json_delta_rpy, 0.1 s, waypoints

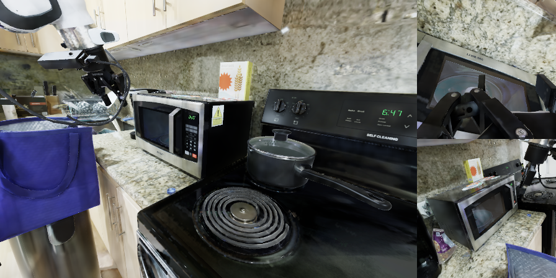R 523 151 268, 39 16 -91, -46 89 -4, 61. Camera 325 -461 329, 70 65 -29, 69 -72 5

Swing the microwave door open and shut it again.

{"arm": {"position": {"x": 28.5, "y": -30.5, "z": 1.0}, "rotation": {"roll": 1.0, "pitch": -1.1, "yaw": -5.6}}}
